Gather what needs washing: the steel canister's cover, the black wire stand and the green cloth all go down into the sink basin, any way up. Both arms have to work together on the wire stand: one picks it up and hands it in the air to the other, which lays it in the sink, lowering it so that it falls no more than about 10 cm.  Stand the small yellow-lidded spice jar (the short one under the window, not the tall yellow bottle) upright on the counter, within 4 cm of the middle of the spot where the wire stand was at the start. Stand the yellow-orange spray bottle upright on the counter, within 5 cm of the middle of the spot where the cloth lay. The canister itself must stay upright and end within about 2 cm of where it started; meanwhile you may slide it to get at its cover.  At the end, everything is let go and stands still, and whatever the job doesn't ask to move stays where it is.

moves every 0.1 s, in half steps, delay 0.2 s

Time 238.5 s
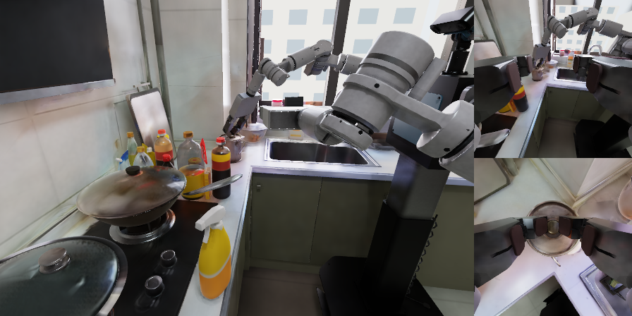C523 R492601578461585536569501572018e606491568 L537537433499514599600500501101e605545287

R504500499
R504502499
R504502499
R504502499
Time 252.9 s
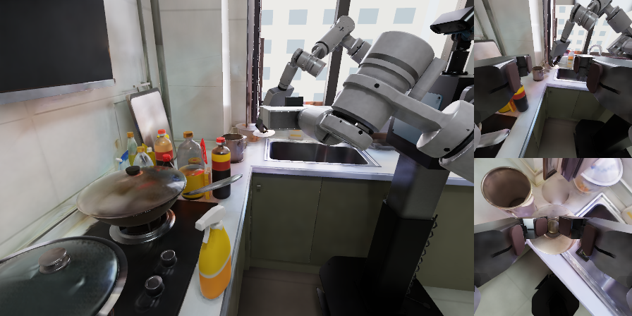C523 R544593575477584549580487559018e627466563 L537537433499514599600500501102e605545287

R626498562513520497500e543470489
R575496539509510498500e526482493
R527496516e511494498
R505498503
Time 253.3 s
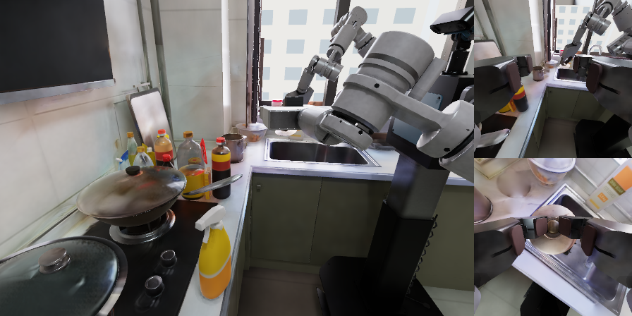C523 R574593588490580560587478544018e637458561 L537537433499514599600500501101e605545287

hold
hold
hold
hold
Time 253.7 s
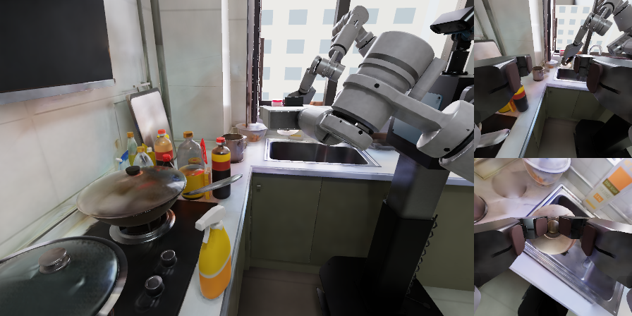C523 R576593589490579561587477543018e638457561 L537537433499514599600500501101e605545287

hold
hold
hold
hold
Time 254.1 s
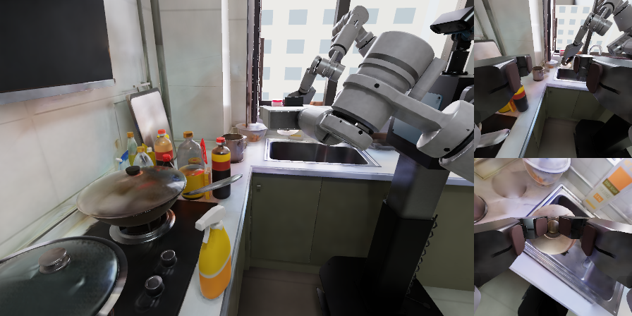C523 R576593589490579561587477543018e638457561 L537537433499514599600500501102e605545287

hold
hold
R502514502498504500500e491506502
R506554510492512498500e474518505
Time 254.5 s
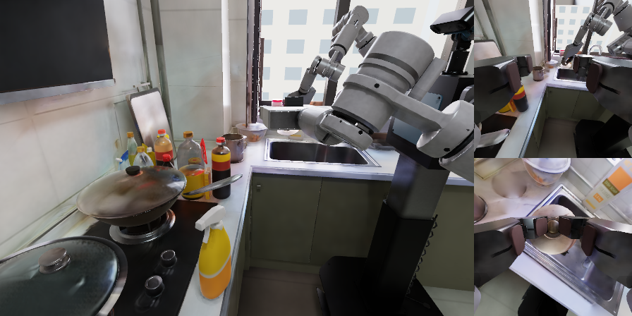C523 R576593589490579561587477543018e637458561 L537537433499514599600500501101e605545287

R512604521484524499500e455532509
R519642537482536500500e440548514
R526668551481542502500e427564517
R531682566483548504500e422576520
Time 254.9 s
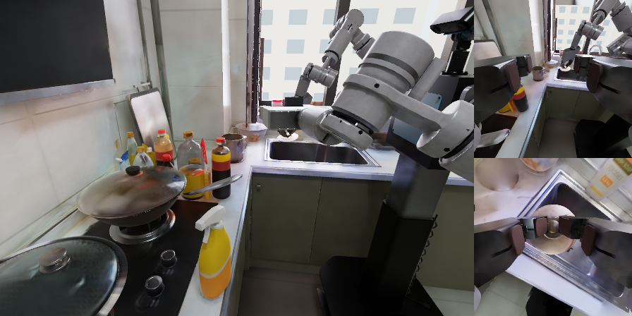C523 R577608591498584555592481533018e631463561 L537537433499514599600500501101e605545287

R535680585486552507500e424588522
R538670600492550510500e429592524
R539652611497546514500e438594521
R538628615501540513500e449590520
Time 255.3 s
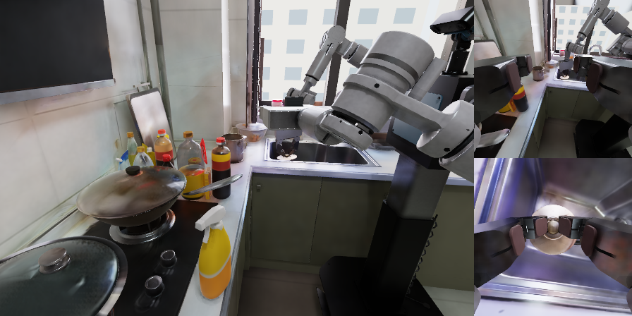C523 R582646605510590542599489501018e616478565 L537537433499514599600500501102e605545287

R533598610504532511500e459580518
R524570587504524509500e472562514
R515540554503514505500e484538509
R506514522e495514503
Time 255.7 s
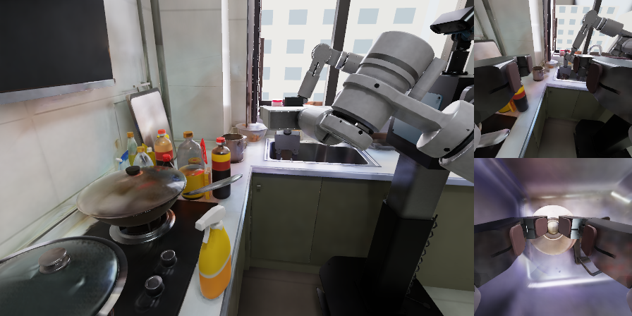C523 R588671627512591539596499474018e606495569 L537537433499514599600500501101e605545287

R501502504
hold
hold
hold
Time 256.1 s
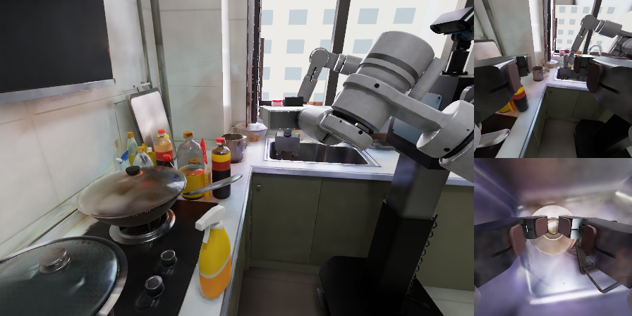C523 R589674631513591539595500469018e604500570 L537537433499514599600500501101e605545287

hold
hold
hold
hold
